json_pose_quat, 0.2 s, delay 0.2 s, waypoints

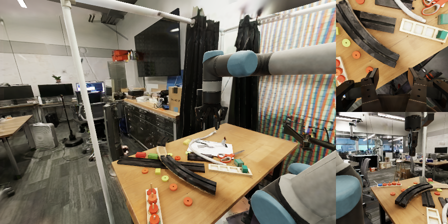R 329 35 295, -1 -1 -100, -65 -76 1, 48. Camera 29 543 512, 73 -64 -25, -67 -75 -3
{"arm": {"position": [0.329, 0.035, 0.295], "rotation": [0.006, 0.937, -0.348, -0.001], "gripper": 0.048}}

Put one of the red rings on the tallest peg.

{"arm": {"position": [0.350, 0.146, 0.236], "rotation": [0.006, 0.936, -0.352, -0.005]}}
